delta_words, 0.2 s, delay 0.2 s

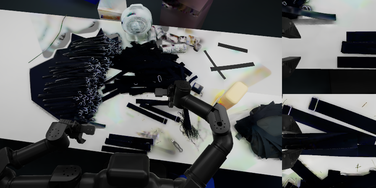R 212 1182 432, 0 100 -1, 4 1 100, 35. L -354 1156 194, 1 100 0, -14 0 -99, 42. Camera 1267, 1 92 39, 100 -1 0

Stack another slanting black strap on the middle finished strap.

R left 38 near 36 tipaway 0 close 35 L right 0 close 1
